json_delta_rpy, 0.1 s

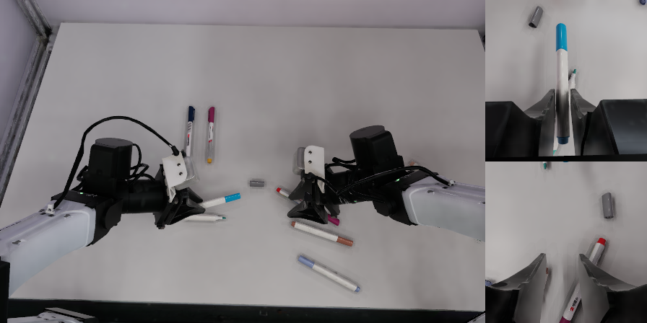R 267 -51 52, 4 88 -47, 100 -6 -3, 31. L 256 133 66, 24 -86 -45, -95 -30 6, 12. Camera -21 40 780, 46 1 -89, 3 -100 0

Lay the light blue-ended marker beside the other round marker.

{"right": {"position": {"x": 5.5, "y": -6.9, "z": 1.0}, "rotation": {"roll": 0.2, "pitch": -0.1, "yaw": -0.3}, "grip": 0.34}, "left": {"position": {"x": 5.2, "y": -2.7, "z": 0.3}, "rotation": {"roll": 0.2, "pitch": -0.1, "yaw": 2.0}, "grip": 0.00}}
